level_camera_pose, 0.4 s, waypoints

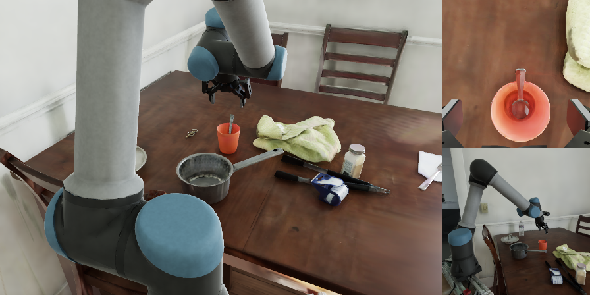R 22 451 956, 8 95 31, 96 0 -26, 85. Camera 625, 0 54 84, 100 -1 0
R506613489508595531596500474085

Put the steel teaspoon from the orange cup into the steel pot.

R507618492508594533597500476085
